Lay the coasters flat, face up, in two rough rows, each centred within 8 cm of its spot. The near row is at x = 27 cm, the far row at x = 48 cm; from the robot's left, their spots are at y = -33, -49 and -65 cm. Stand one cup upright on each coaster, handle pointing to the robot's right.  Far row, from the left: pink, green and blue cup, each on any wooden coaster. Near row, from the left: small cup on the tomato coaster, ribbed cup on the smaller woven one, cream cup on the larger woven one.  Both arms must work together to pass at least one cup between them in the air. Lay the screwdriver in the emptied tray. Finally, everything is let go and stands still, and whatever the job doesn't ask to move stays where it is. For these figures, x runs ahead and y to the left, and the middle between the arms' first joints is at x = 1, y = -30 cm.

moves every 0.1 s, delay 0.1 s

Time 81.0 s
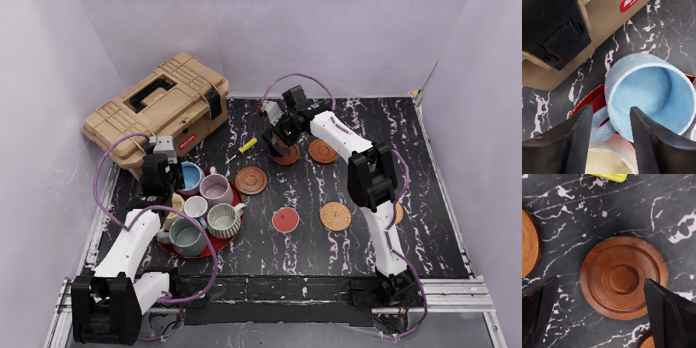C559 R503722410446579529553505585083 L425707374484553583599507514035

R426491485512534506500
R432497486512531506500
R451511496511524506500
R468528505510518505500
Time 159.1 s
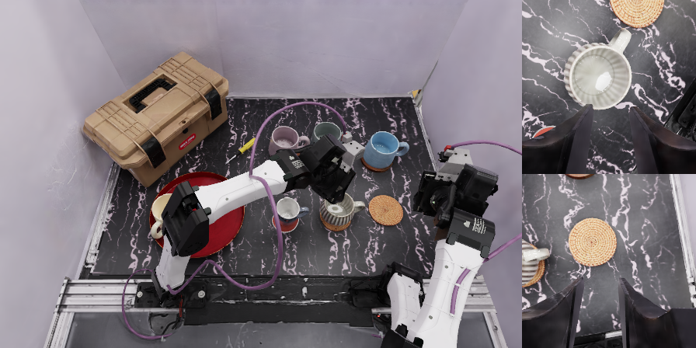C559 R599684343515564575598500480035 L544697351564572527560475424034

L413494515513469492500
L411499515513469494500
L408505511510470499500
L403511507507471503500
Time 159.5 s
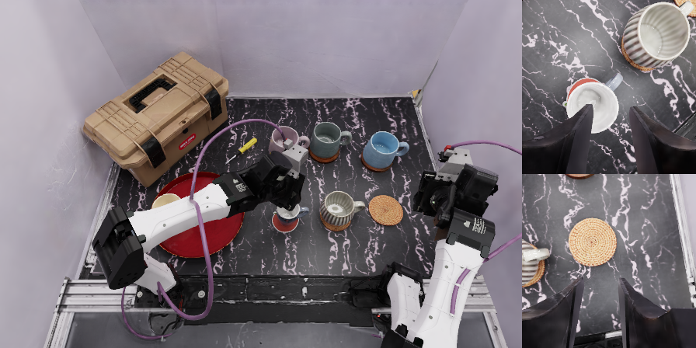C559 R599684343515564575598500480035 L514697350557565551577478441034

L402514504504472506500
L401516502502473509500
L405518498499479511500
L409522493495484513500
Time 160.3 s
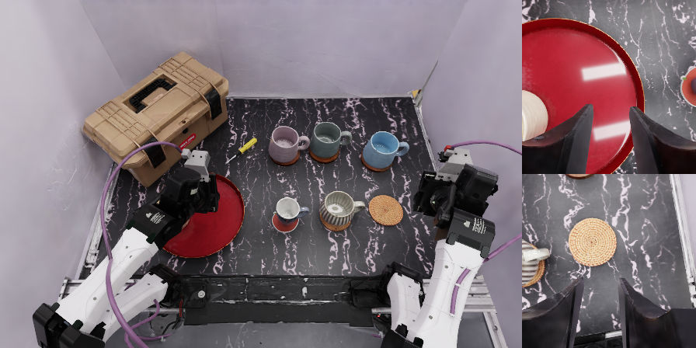C559 R599684343515564575598500480035 L456698352520561577598485486034

L441521501492490507500
L455522509496493505500
L477529505494497504500
L491530502494499502500
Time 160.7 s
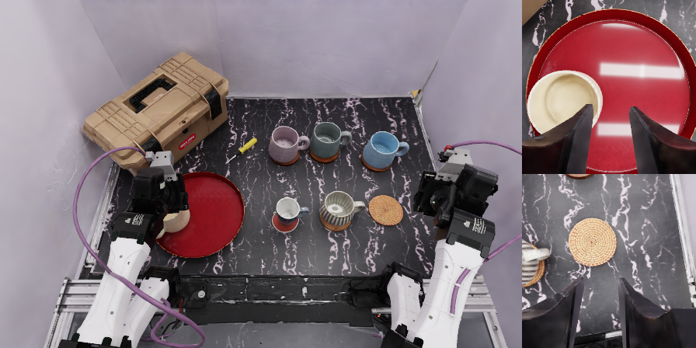C559 R599684343515564575598500480035 L435701353502564577599489506034

L499521501495501501500
L500515501496501501500
L500508502497501501500
L501506502498502501500
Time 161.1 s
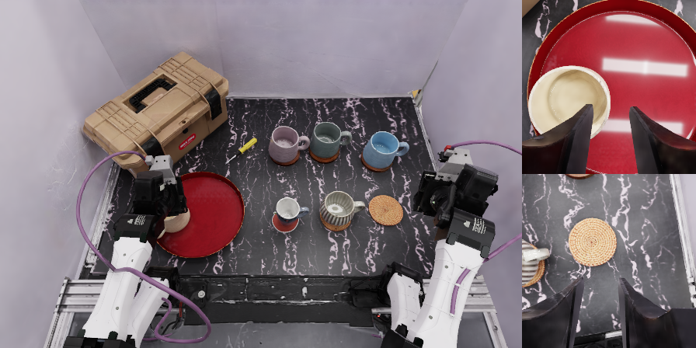C559 R599684343515564575598500480035 L434706352501566575599490508034

L500507501497501501500
L500507501497501501500
L500507501497501501500
L500505500
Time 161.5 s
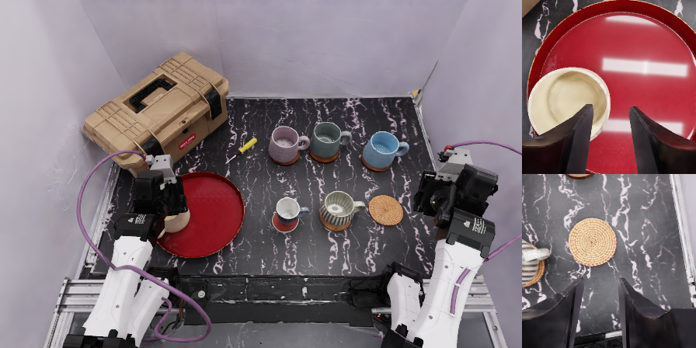C559 R599684343515564575598500480035 L434707353501567574599490508034

L500502500
hold
hold
hold
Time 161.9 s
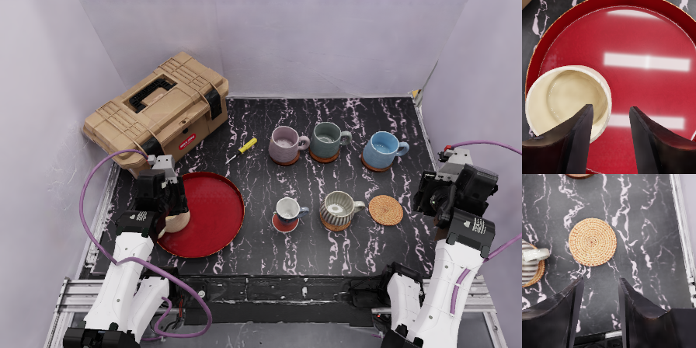C559 R599684343515564575598500480035 L434709353500569572599491508034

L502503507504501500500
L503506513508501499500
L504518515507500499500
L505524516506499499500
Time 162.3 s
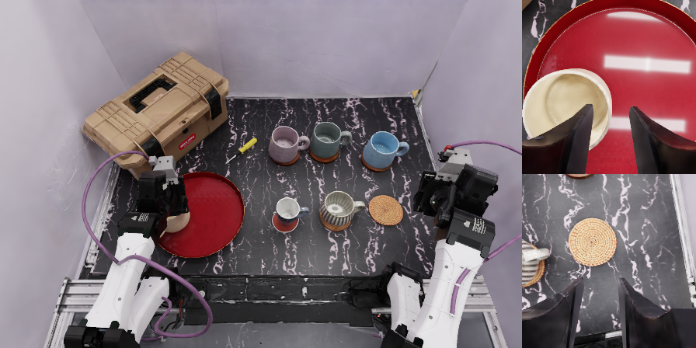C559 R599684343515564575598500480035 L434711354501567574599491508034

L504525510502500499500
L501524505499500500500
L499513503
L499505502
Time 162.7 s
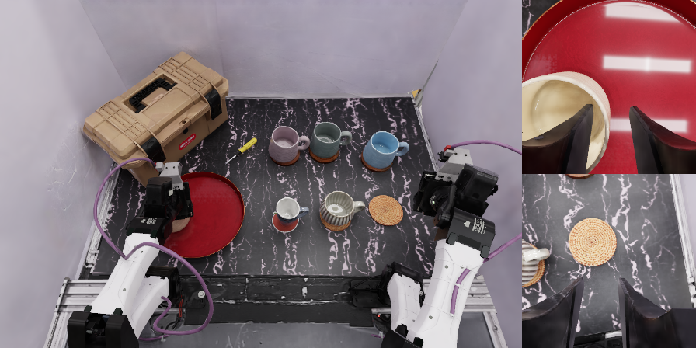C559 R599684343515564575598500480035 L435721355502568573599491506034

L500498503
L500497503
L499498502
L498499501
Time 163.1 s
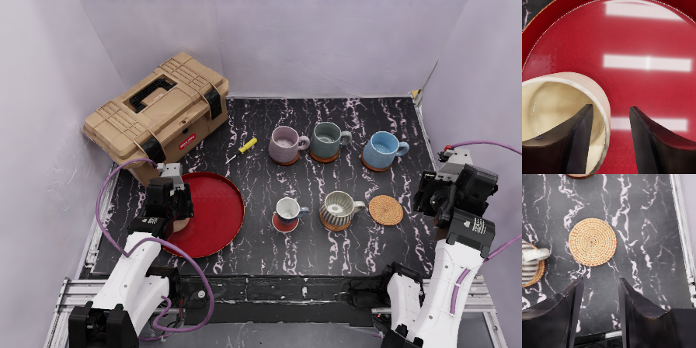C559 R599684343515564575598500480035 L435721356502568573599491506034

hold
hold
hold
R488494508506495501500 L500499500500499500467
R476487516512490503500 L500499500500499500467
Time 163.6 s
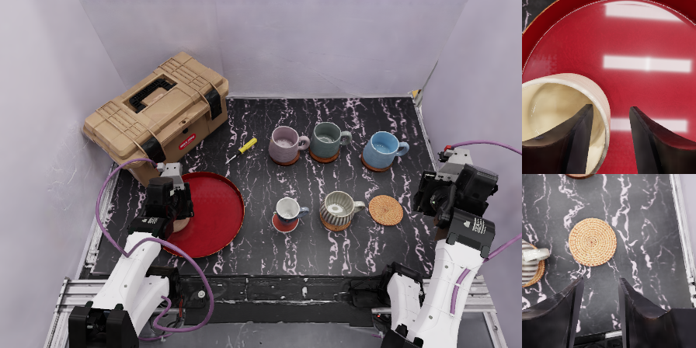C559 R599684343515564575598500480035 L435721356502568574599491506028

R454484524517480506500 L500499500500499499479
R438484530519473508500 L500499500500500499493
R421485533518466511500 L501496500500500499493
R412484534517461512500 L502493499499501499493
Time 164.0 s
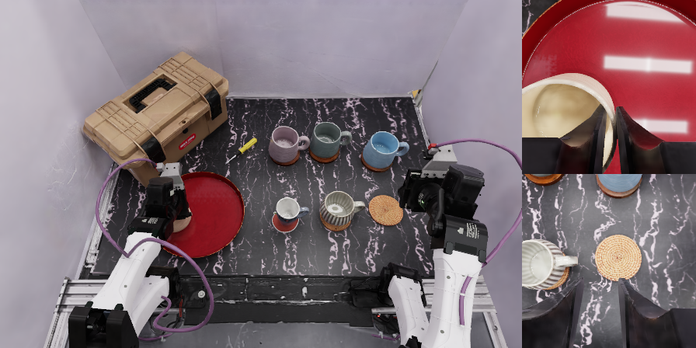C559 R586681348496554584600505502035 L435721356501568574599491507008

R409481535513459512500 L506480501501504499493
R408477534511457511500 L510467503503507500493
R410483531504456508500 L523448505504515500493
R410486527500454506500 L531430510506521500493
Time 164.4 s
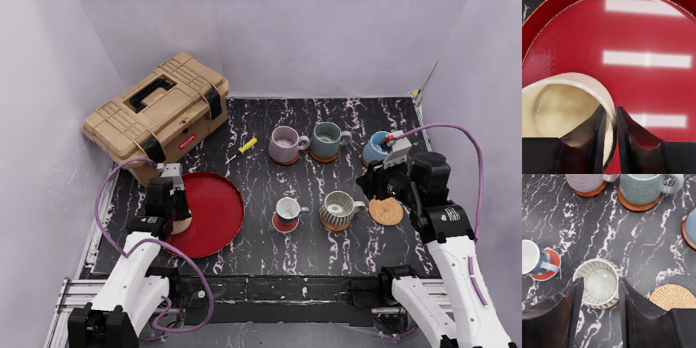C559 R558680357455547576588513545035 L436720354503570571599491505008

R412485522494453503500 L552419516509534500493
R413486517490451501500 L567421518509543500493
R419486512488453498500 L579432514507551500493
R426488506486454495500 L583439508506554500493
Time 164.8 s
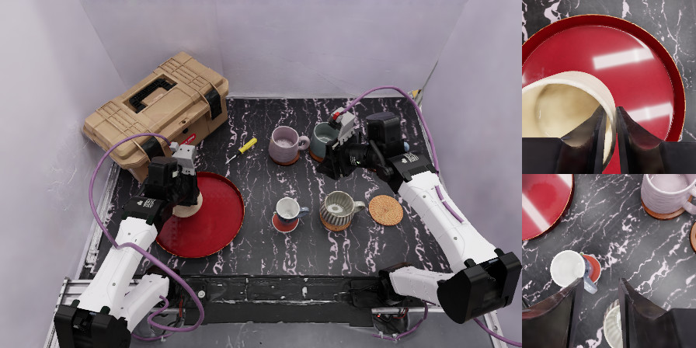C559 R531680367427553543561522576035 L450701358525567570596490475008

R439492501487460493500 L585445501507557500493
R450494497487465492500 L587447496509558499493
R468499498490477493500 L588457488509559497493
R480501502492486494500 L587465482509559496493
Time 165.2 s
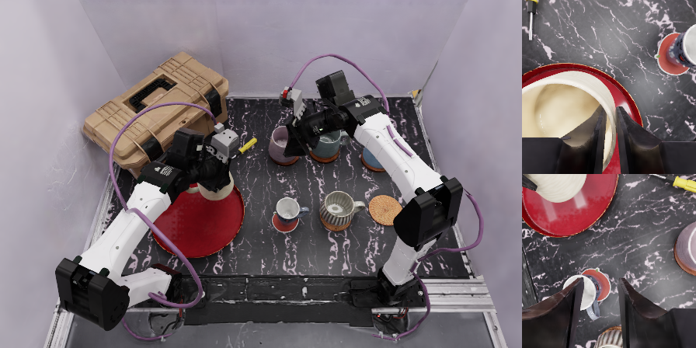C559 R509677376421561510532526591035 L475690360556568547571490430008

R493503495493493496500 L579479476506556496493
R499501491495495498500 L573488473504552497493
R501500486495496499500 L561492474503544497493
R500498488497496500500 L551492477503538496493
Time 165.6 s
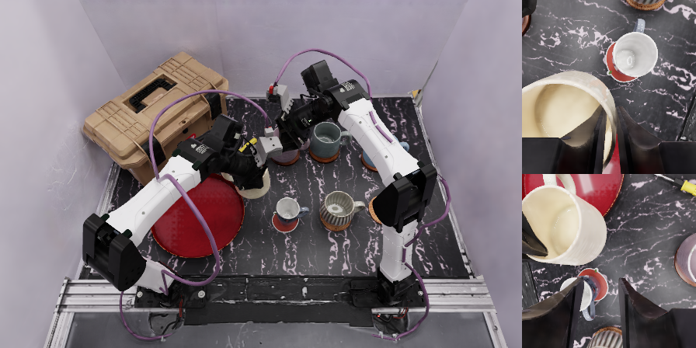C559 R506678379424565503527528592035 L498691355571570513528489405008

R499497490497497500500 L536491487503526496493
R498496491498497501500 L525491497503516496493
R498496492498497501500 L516487501503509495493
R497498494 L511483500503507494493
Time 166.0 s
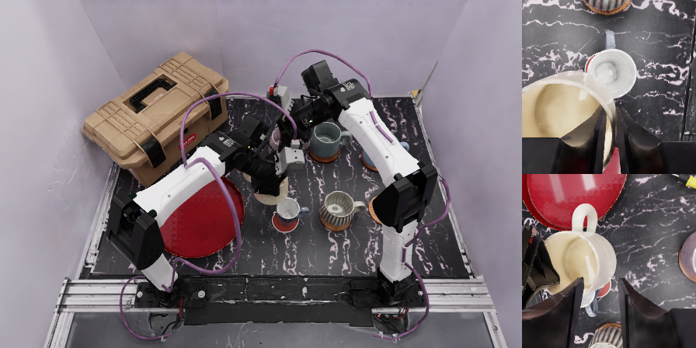C559 R507678377424565501526529592035 L507695352569572496507487401008

R498499496 L510479499504506493493
R498500499 L510477499504506493493
L511476499504505493493
R500502501 L511477499504505493493
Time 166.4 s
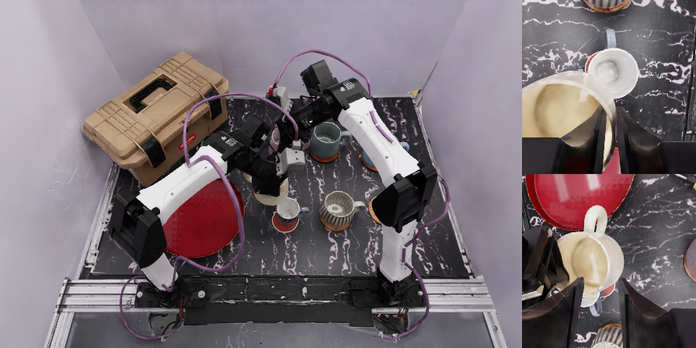C559 R506677376424565499524531592035 L507696352569573495506487401008

L510479499503505493493
L507486497502504495493
L504493497500503497493
L501497498
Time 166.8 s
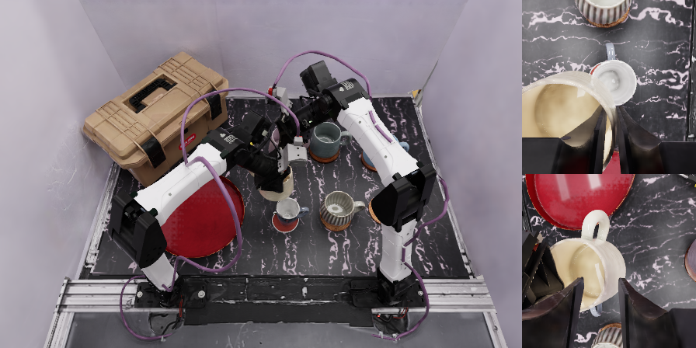C559 R506678376424565498524531592035 L510691352572569494502489401008

L500498499
hold
hold
hold
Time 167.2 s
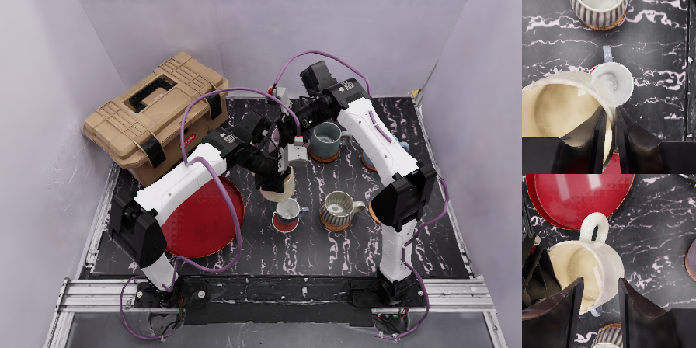C559 R506678376424565498524531592035 L510691352573568493501489401008

hold
R497502501506501498500
R494505502512501496500
R491514502511501496500
R491518501509502498500
R493519504507503500500
R496521505505505500500
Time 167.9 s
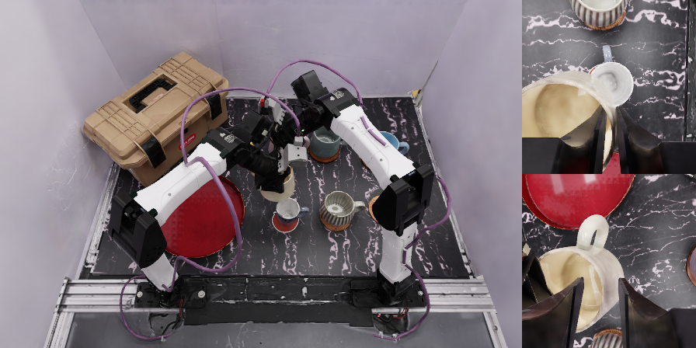C559 R503685374426567498523527593035 L510691352573568493501489401008

R499518503503503500500
R502515499501502500500
R503505499
R503499499
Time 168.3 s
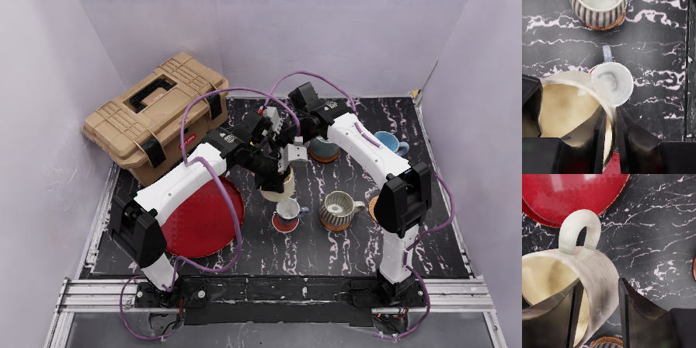C559 R502693374427568498524528593035 L510691352573568493501489401008

R502494500504501501500
R502493500504501501500
R503493500503502501500
R503493499503502500500
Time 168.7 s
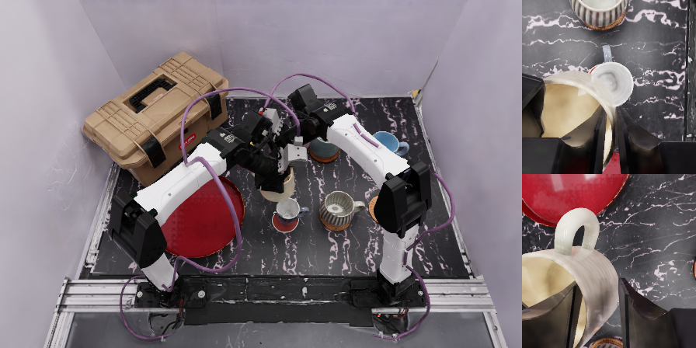C559 R502694374427568498524528593035 L510691352573568493501489401008

R502493500503502500500
R502495501
hold
R501504501
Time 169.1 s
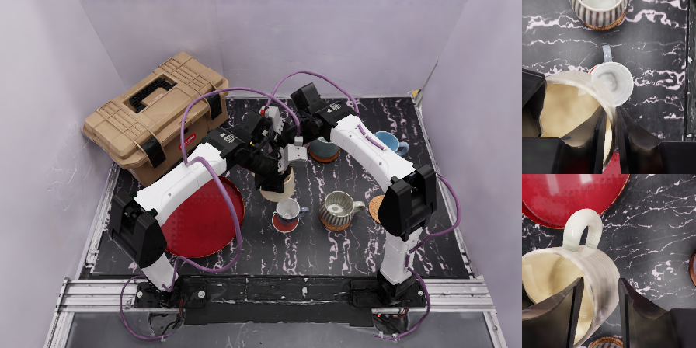C559 R503691373426567501524525594035 L510691352573568493501489401008

R500505501
R500504500
R499503500
R499503500
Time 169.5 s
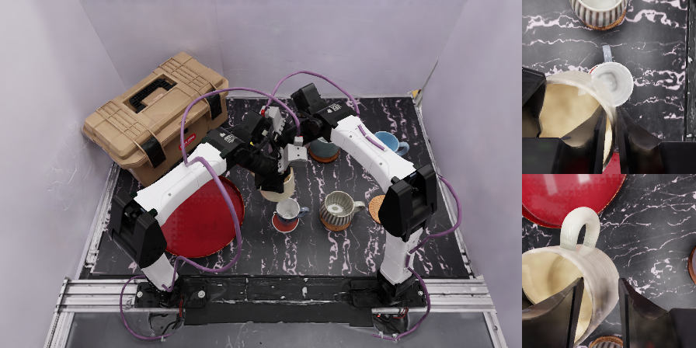C559 R503692374427568502525525593035 L510691352573568493501489401008

R499502500
R499502500
R499502500
R500502500
R499502500499499500466
R500502500499499500466
R500502500499499500478
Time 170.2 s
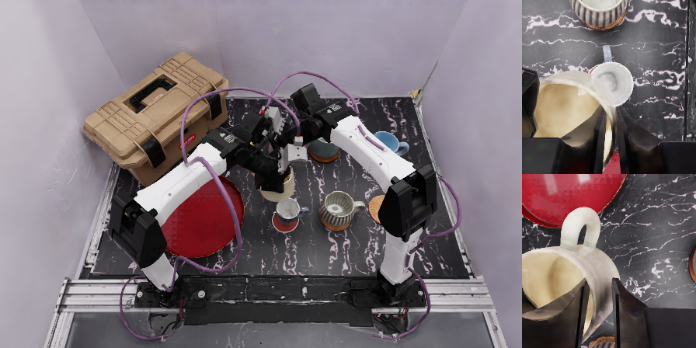C559 R503692374427568502525525594019 L510690352573568493501489401008

R500501500498500501487
R500501500498500501487
R500501500498499501487
R499501499
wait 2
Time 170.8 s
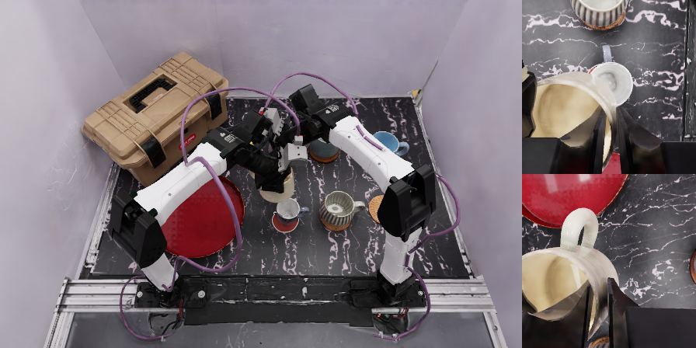C559 R502692373427568501524525594014 L510690352573568493502488401009

hold
hold
hold
R501498500
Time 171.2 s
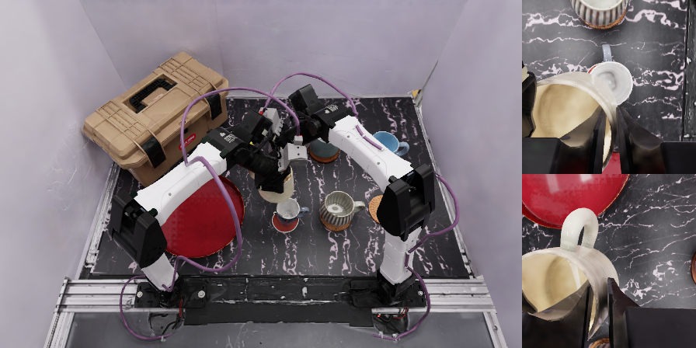C559 R502693373427568500524526594014 L510691352573568493502488401009

R501498500
hold
R501499499
R501499499
R501499499 L498498500501501500535
R501498499 L496495499501501500535
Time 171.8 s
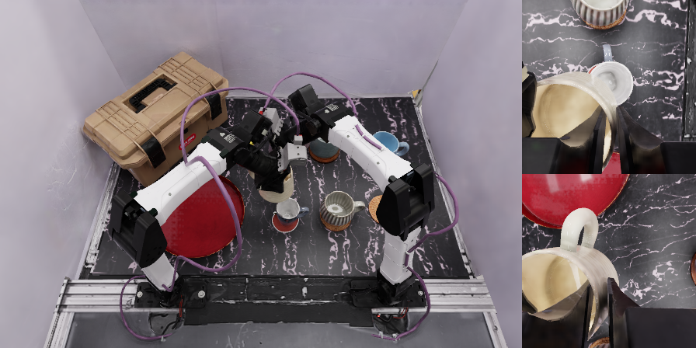C559 R502693373427568500524526594014 L510691352573568493501489401011

R501498499 L491487495498501501529
R497494499502500501493 L486479490494499502500
R496492501504500502493 L480465483490498503500
R496492501504500502493 L473456478486497505500
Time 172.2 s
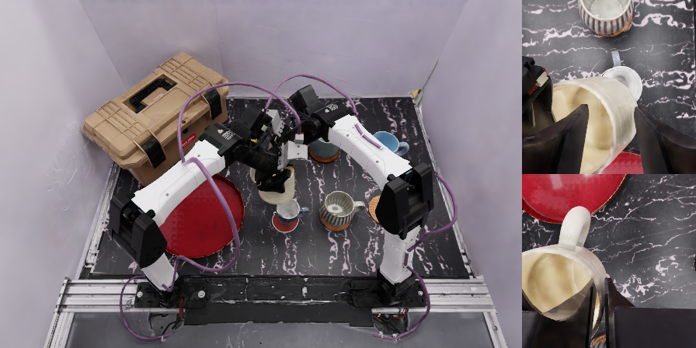C559 R504694373428569498525528593009 L511685354575566495494498400042

R497492502504500502493 L467448481486495505500
R497493502503500502493 L464447483487495505500
R498493502503501502493 L448486500487489507500
R499493501 L433526516486483510500
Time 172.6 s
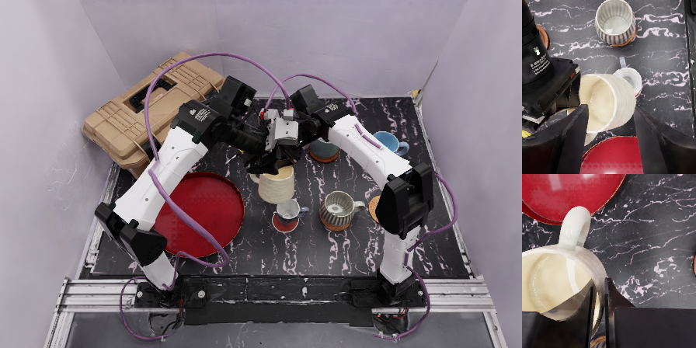C559 R503694374428569499525527593009 L505660354579561501494509401042

R499494500 L417558530485476514500
R500496498 L411561535488474513500
R501498498 L415558539490471512500
R501501498 L420558545491468511500
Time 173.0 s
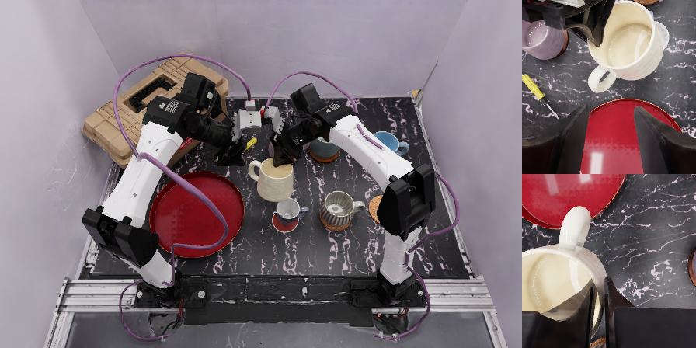C559 R503692374426568501525526593009 L481670366572568514513505401042

R501502499 L439564554489466510500
R500503499 L456569561488465508500
R502500506501503499493 L487570568488467505500
R503497513502506499493 L507572572488468503500
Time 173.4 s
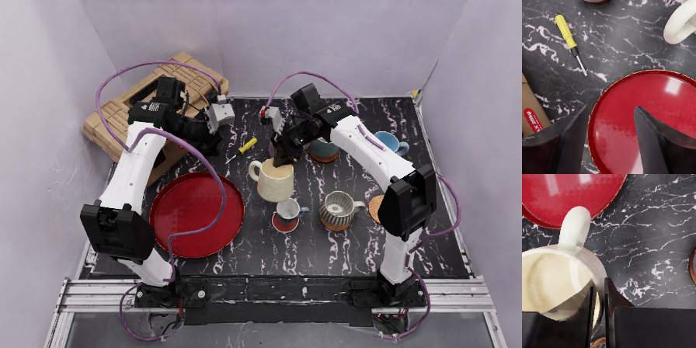C559 R503692374426568501525526593009 L463682383561572533537510408042

R512494515504513499493 L522572571487469503500
R519491515505520500493 L530570567487470502500
R538486512506533500493 L530563564489470502500
R555479512507544500493 L527557562490471502500
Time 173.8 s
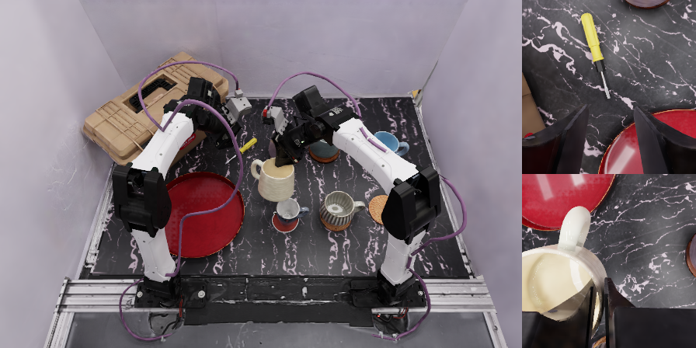C559 R506693374428569509535525590009 L471703405552577538552507415042

R572474513509555498493 L520549550490473502500
R580471515510562497493 L516545540490476502500
R586480509508565494493 L506543521487481501500
R591491503504566491493 L499542508486485501500
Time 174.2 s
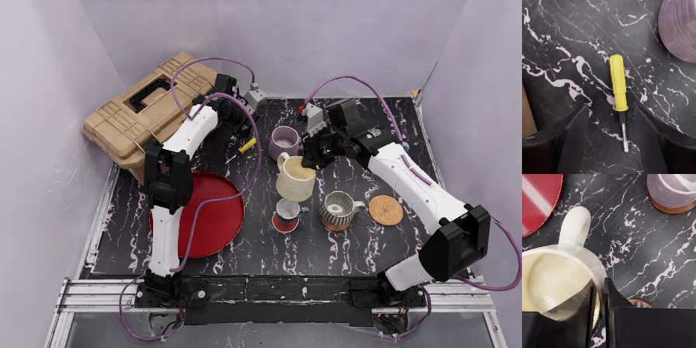C559 R526685371443569544573519566009 L480714422544578544563508423042

R592498500502567489493 L494535497486487501500
R593501497501568488493 L493529491487488501500
R592505492502568488493 L492523489487489501500
R593507487502568487493 L492521489488489501500
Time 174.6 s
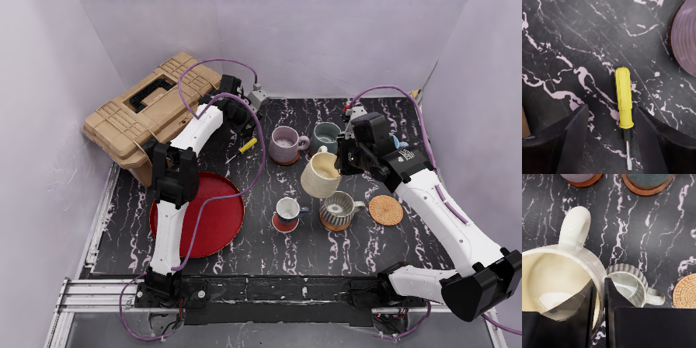C559 R549682367481571568598512515009 L481719425543579544565507424042

R592511482502568486493 L492521489488489501500
R591512479501567485493 L492523489488489501500
R587515476500564484493 L493522489488489501500
R583516473499561484493 L495517491490491500500
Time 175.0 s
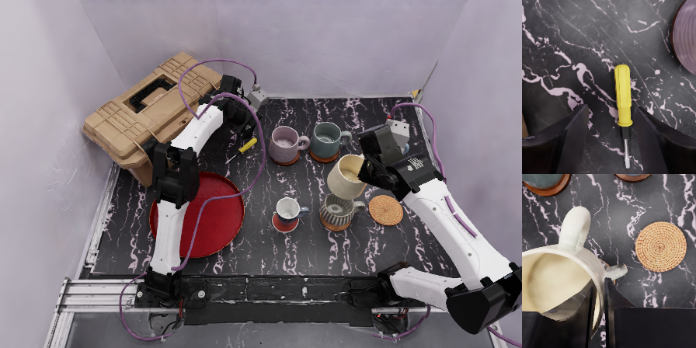C559 R571685360525572565591506458009 L480721425541581542567505426042

R573515476498552484493 L497509494494493499500
R564515479496544484493 L499500498497496499500
R547512488496530485493 L501496500
R534510495496520487493 L502495501
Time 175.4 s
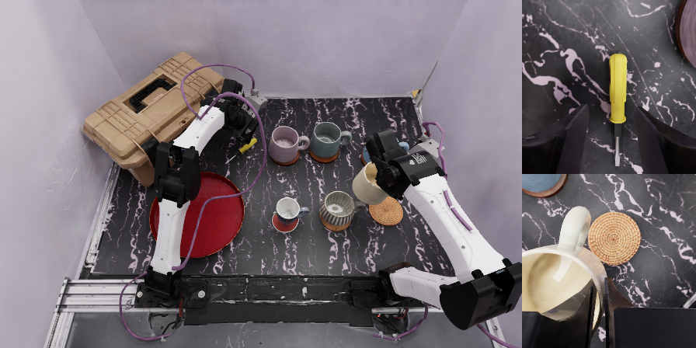C559 R587691353553573543562502422009 L479725422538584538572500430042

R524505499496511487493 L501497501
R521501501496507487493 L501497502
R520500501496506487493 L500498502
R520499500496505487493 L501498501
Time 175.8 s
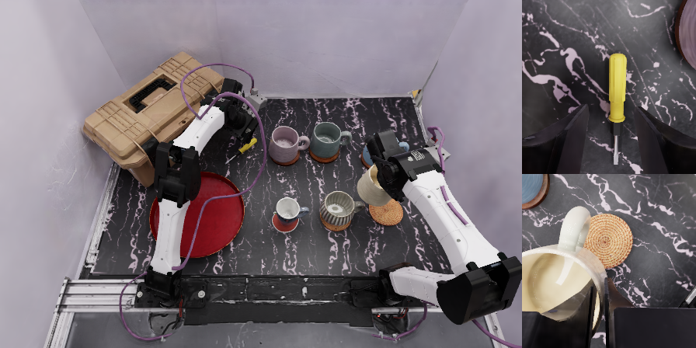C559 R589693352556574538554501416009 L479724422538584539572499431042

R520499500496505487493
R520499500496504486493
R519497500496504487493
R517495500498503488493
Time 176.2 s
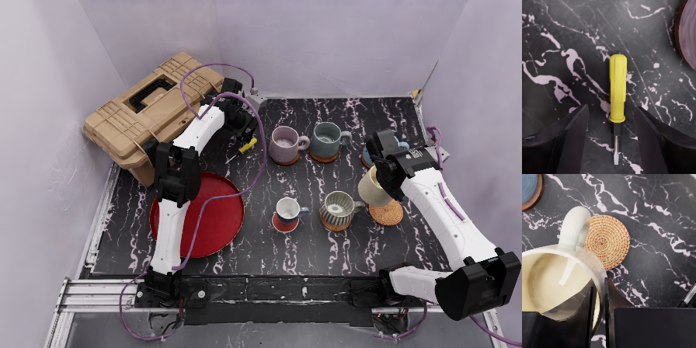C559 R590694352559573535553498415009 L479724422538584539572499431042

R514492499500502491493
R511491500502501493493
R508492501502501495493
R505494501502500496493
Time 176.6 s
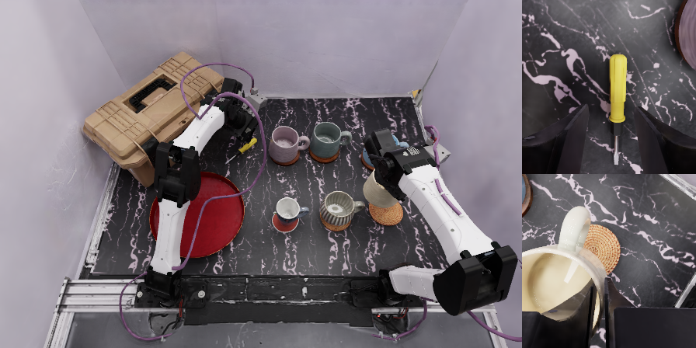C559 R593694352564570532551493414009 L479724422538584539572499431042

R502496501
R501497500
R499498500
R498498500
